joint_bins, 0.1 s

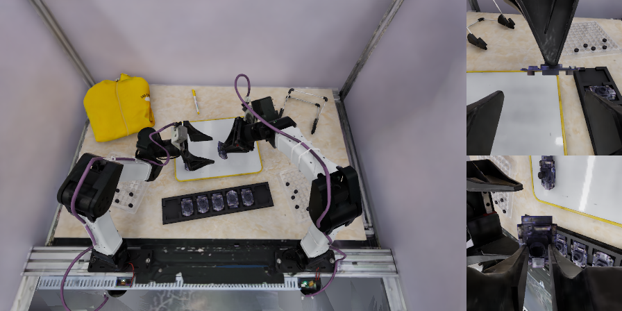R joints 22 101 80 -33 -34 37, 344 -39 174, 23 71 -66, 4 -69 -72, 22. L joints -19 108 46 67 64 -5, 342 19 164, 11 -99 4, -99 -11 2, 87. Camera -82 -48 931, 46 -2 -89, 0 -100 2

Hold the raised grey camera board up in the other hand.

128 128 128 129 128 128 0 128 128 128 128 127 128 255
